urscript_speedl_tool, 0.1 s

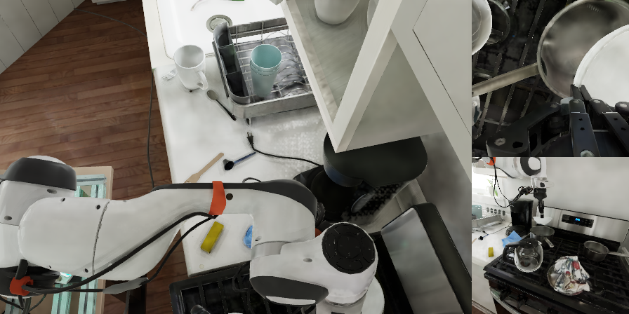R 191 875 112, 14 99 -8, 81 -6 58, 4. Camera 1136, 0 89 45, 100 0 0

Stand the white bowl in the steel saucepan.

speedl(in_tool([0.003, 0.001, 0.047, 0.02, 0.01, 0.06]), a=5)
rq_move(255)
